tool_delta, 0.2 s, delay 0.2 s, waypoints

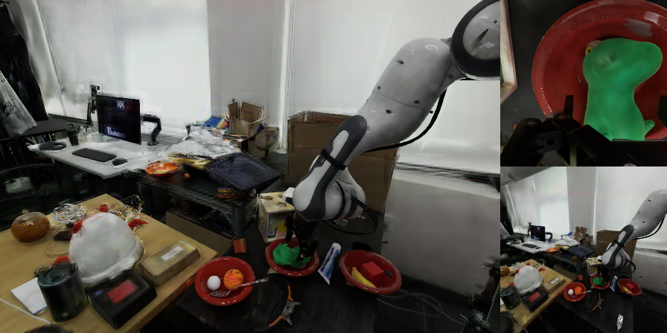R 148 544 641, -21 97 9, 32 15 -94, 79. Camera 620, 0 37 93, 100 -1 0

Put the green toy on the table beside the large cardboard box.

R497493531501500503501
